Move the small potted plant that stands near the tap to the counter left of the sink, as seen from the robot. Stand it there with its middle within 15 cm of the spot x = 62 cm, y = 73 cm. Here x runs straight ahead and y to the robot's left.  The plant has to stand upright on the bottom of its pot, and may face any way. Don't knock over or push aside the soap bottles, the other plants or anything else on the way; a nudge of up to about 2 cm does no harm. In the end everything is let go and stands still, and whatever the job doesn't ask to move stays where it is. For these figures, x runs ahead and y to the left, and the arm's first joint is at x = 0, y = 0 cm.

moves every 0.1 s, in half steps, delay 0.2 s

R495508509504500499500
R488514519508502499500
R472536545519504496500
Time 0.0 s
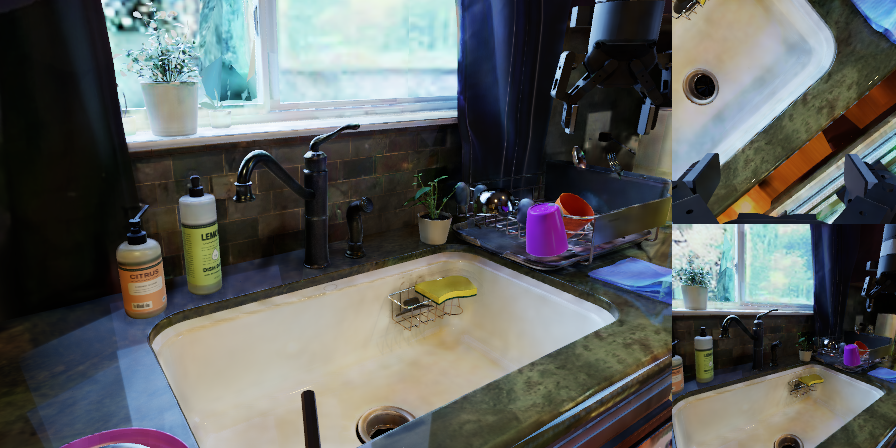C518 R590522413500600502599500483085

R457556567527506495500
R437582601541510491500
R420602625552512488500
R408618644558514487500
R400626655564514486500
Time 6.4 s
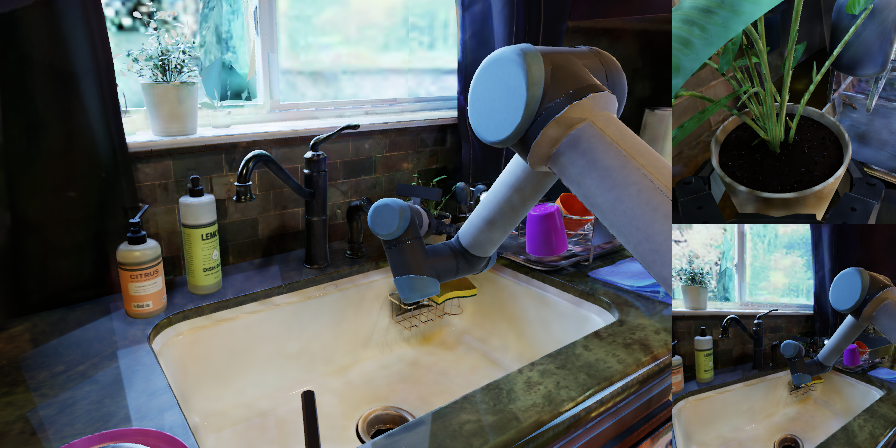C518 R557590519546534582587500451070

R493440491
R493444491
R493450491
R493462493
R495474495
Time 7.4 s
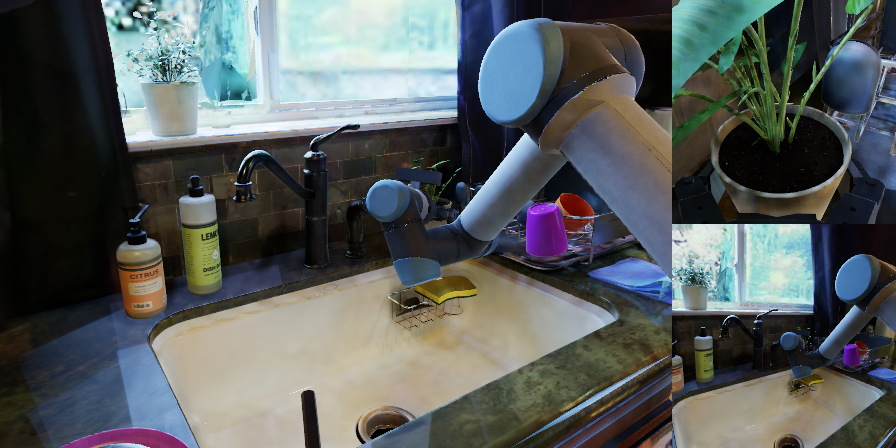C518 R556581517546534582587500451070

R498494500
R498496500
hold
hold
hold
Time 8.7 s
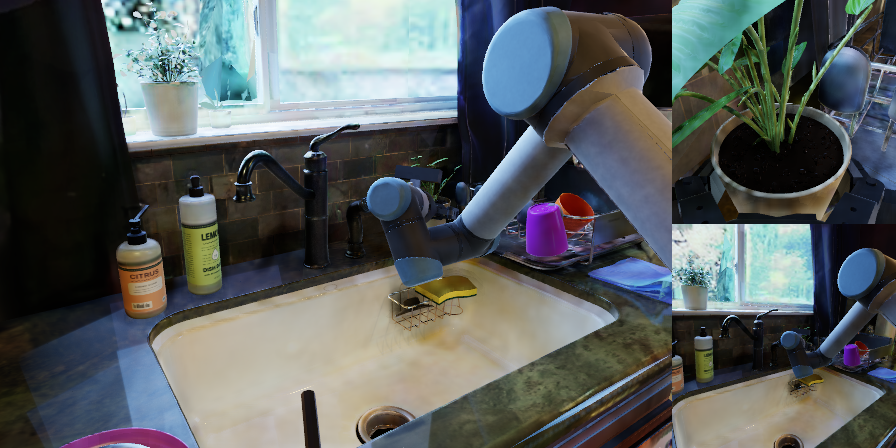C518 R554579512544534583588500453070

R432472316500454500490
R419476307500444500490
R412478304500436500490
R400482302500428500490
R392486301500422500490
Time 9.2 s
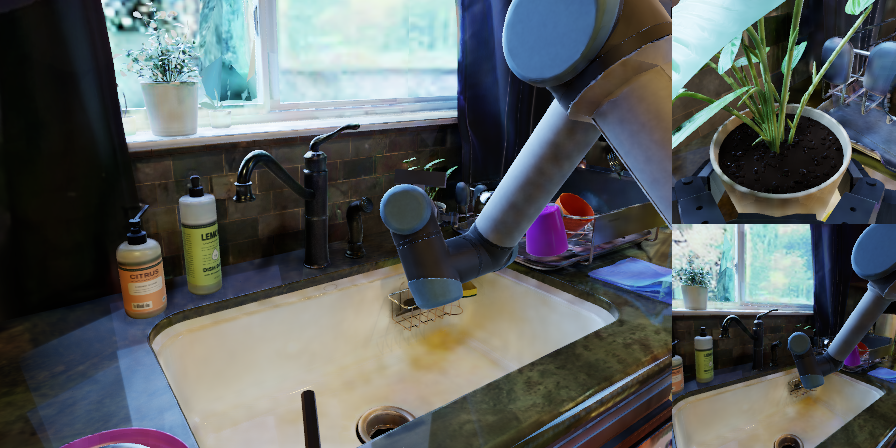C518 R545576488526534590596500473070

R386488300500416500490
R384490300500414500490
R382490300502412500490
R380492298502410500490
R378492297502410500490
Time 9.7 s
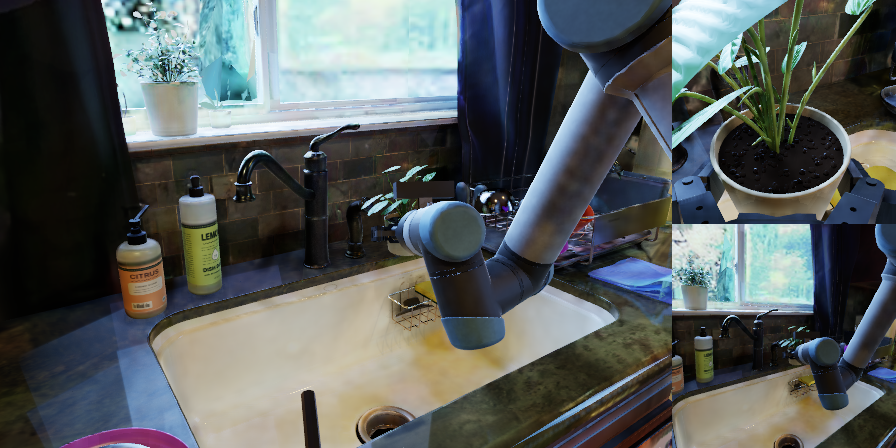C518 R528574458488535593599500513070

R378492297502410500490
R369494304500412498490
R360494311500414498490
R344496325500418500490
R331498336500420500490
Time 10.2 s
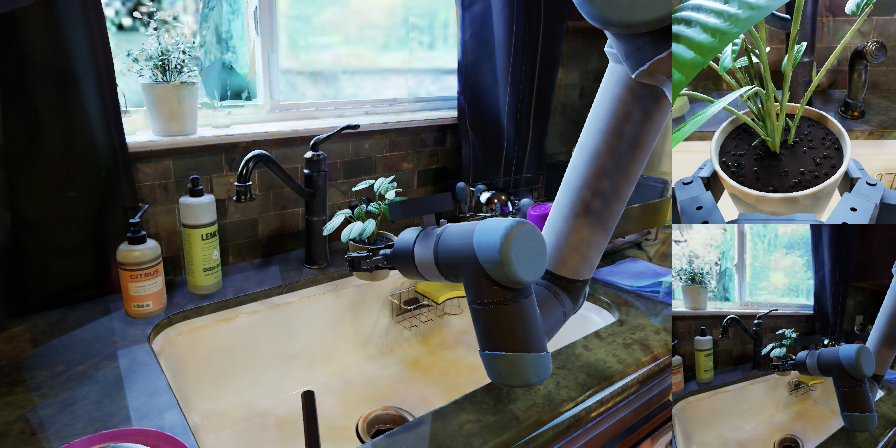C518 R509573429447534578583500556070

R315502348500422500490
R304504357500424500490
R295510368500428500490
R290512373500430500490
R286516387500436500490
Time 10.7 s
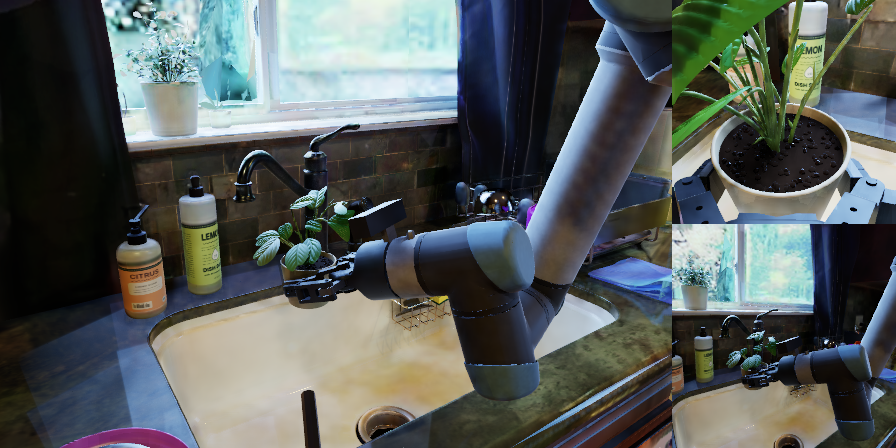C518 R484572405421534550553500585070

R285518397500442500490
R283524417500450500490
R281528430500456500490
R279534444500462500490
R278536454500466500490
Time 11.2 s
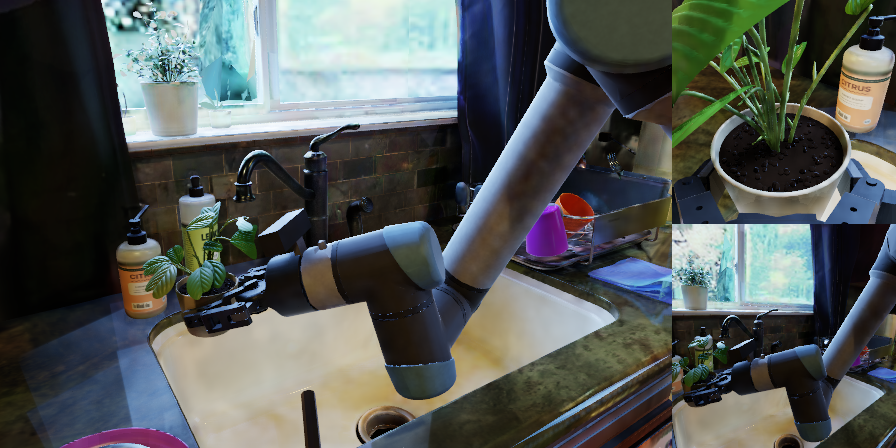C518 R451574389409534522524500597070

R287542463500472500490
R295544466500474500490
R322550472500478498490
R348556477500482498490
R389560482500486498490
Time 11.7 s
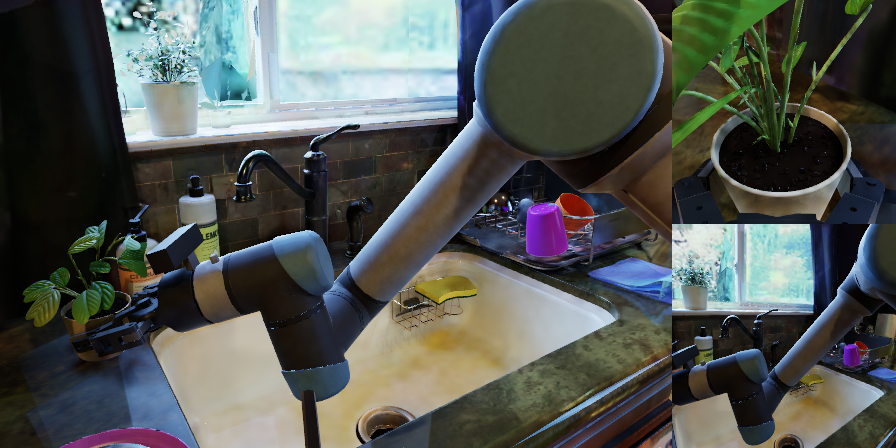C518 R419578382406534507507500600070

R423562488500490500490
R455556492500494500490
R474550495
R486540496
R494530497
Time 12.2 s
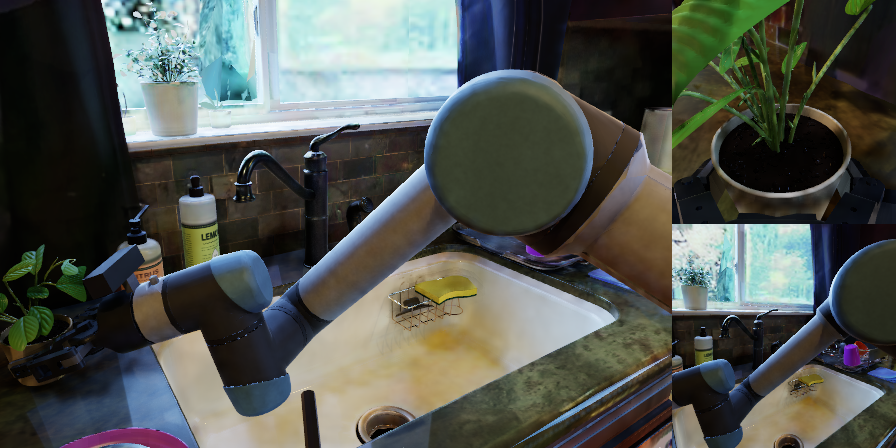C518 R403585380406534501501500600070

R496522498
R498516498
R498512498
R500510498
R500510500
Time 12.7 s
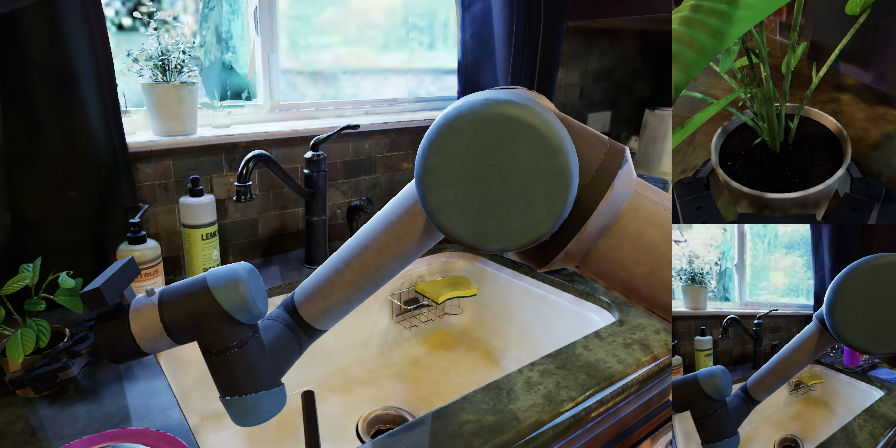C518 R401589380406534500500500600070

R500508500
R500506500
hold
hold
hold
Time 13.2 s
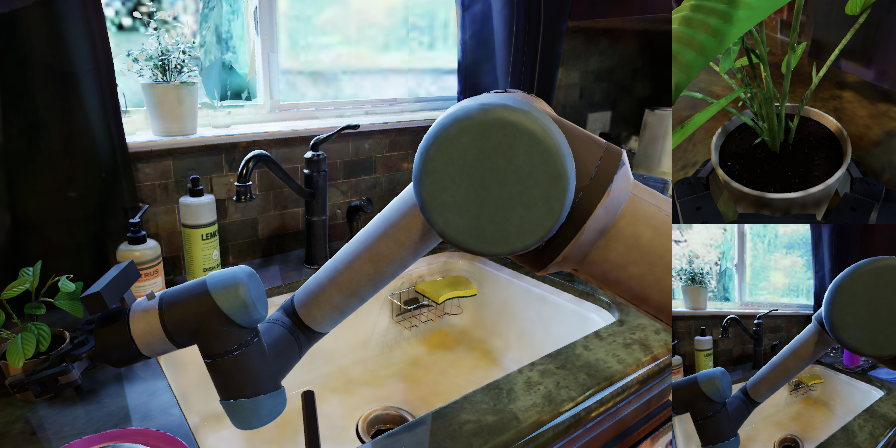C518 R401590380406534500500500600070

hold
R500500500500500500515
R500500500500500500515
R500500500500500500515
R500500500500500500515
R500500500500500500515
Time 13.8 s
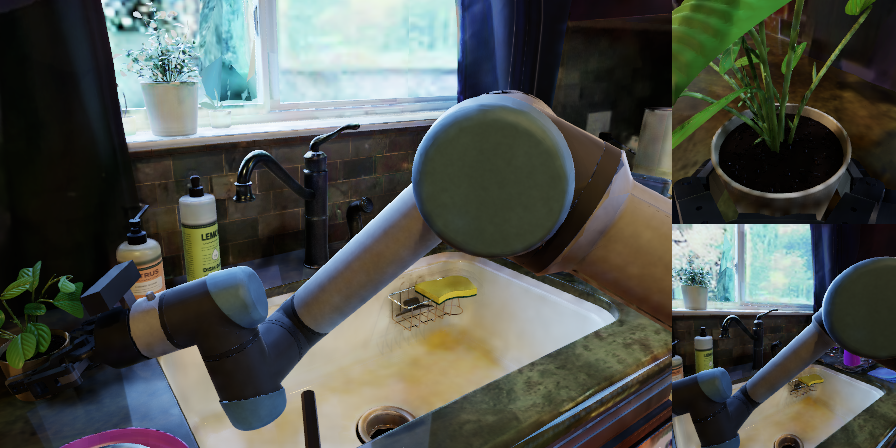C518 R401590379406534500500500600070

hold
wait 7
R506500501
R512498501
R532496500
R548494500
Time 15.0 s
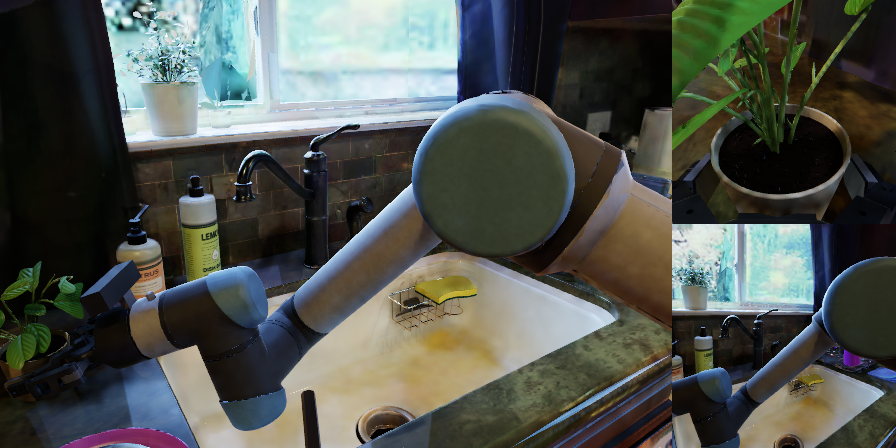C518 R402590379406534500500500600085

R572484501
R593476501
R615462502
R631450500
R635442501
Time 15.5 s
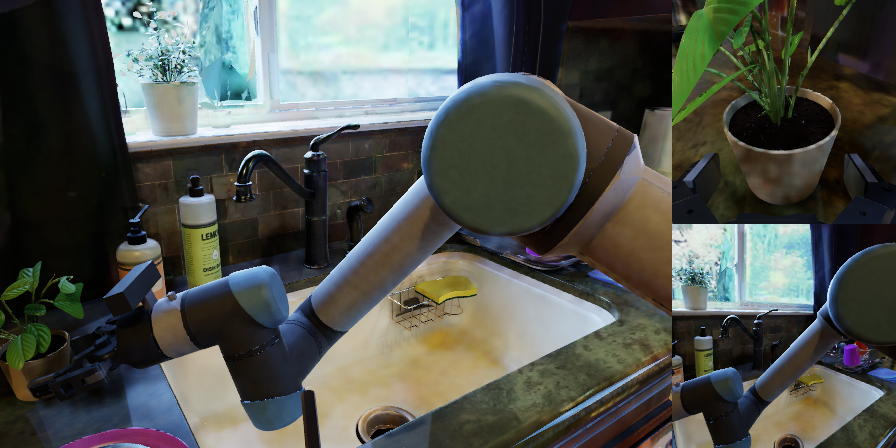C518 R410590380406534500500500600085

R633438500
R609444499
R587454499
R559466499
R536476498
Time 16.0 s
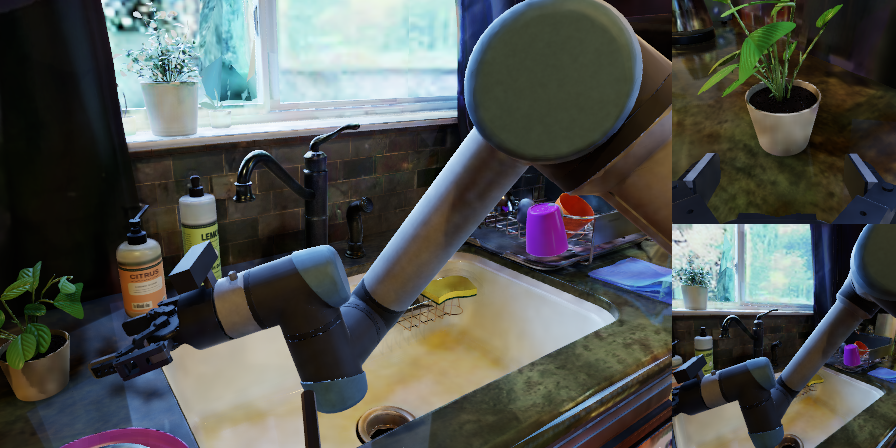C518 R428583380406534500500500600085

R520484500
R510488499
R506490501
R502492500
R500494500
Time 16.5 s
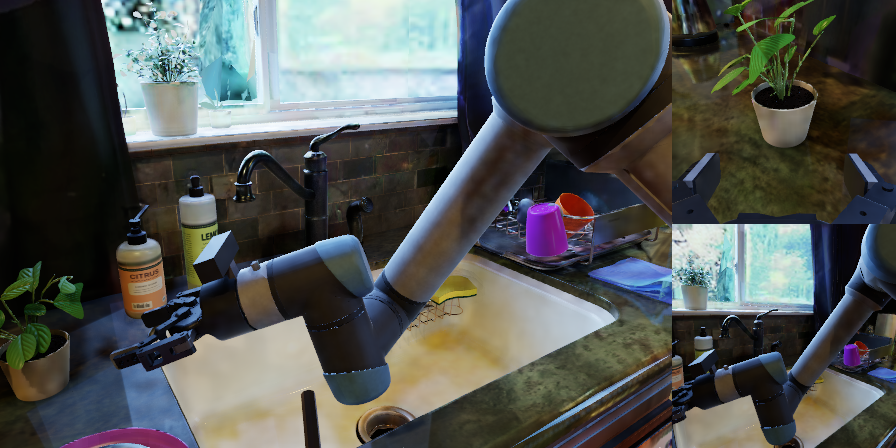C518 R434580380406534500500500600085

hold
hold
hold
hold
hold
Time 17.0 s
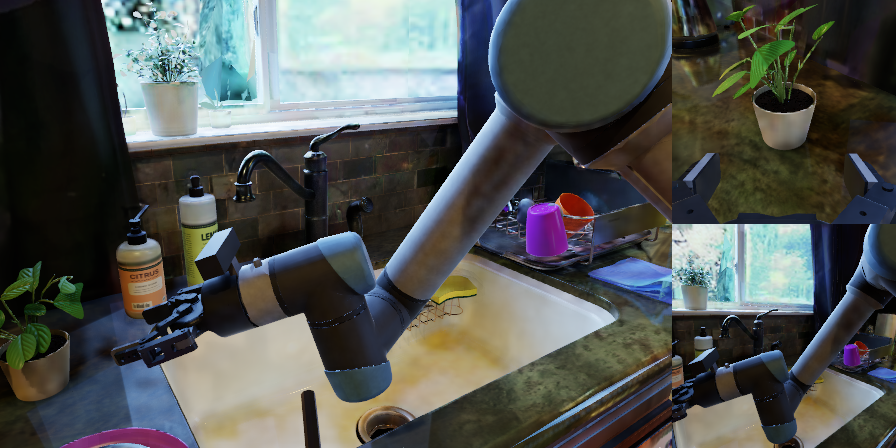C518 R434579380406534500500500600085

hold
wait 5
R500504500
hold
hold
hold
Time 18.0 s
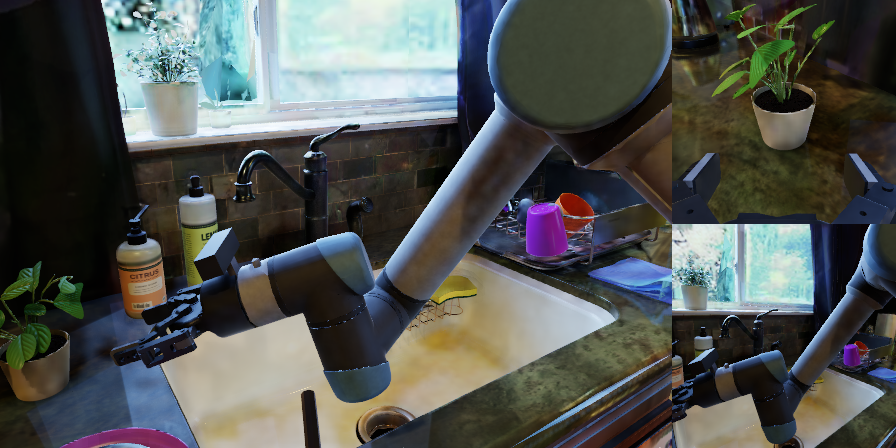C518 R434579380406534500500500600085

done
